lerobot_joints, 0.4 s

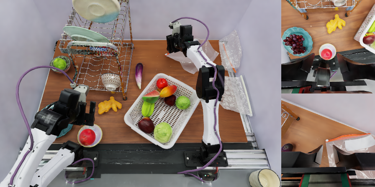R joints 9 139 120 -18 -11 -9, 630 -180 98, 74 31 -60, 39 -92 0, 38. L joints -22 40 50 -67 -7 -11, 150 257 173, 55 -9 -83, -15 -99 1, 85. Camera -171 13 954, 49 -1 -87, 0 -100 1
{"right_j1.pos": 8.8, "right_j2.pos": 139.0, "right_j3.pos": 119.7, "right_j4.pos": -18.3, "right_j5.pos": -11.4, "right_j6.pos": -9.0, "right_grip.pos": 45, "left_j1.pos": -21.9, "left_j2.pos": 40.1, "left_j3.pos": 50.2, "left_j4.pos": -66.5, "left_j5.pos": -6.7, "left_j6.pos": -11.0, "left_grip.pos": 99}

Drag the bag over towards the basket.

{"right_j1.pos": 9.7, "right_j2.pos": 149.5, "right_j3.pos": 133.8, "right_j4.pos": -24.1, "right_j5.pos": -12.7, "right_j6.pos": -10.6, "right_grip.pos": 43, "left_j1.pos": -50.3, "left_j2.pos": 40.0, "left_j3.pos": 47.8, "left_j4.pos": -61.6, "left_j5.pos": -15.6, "left_j6.pos": -19.7, "left_grip.pos": 100}
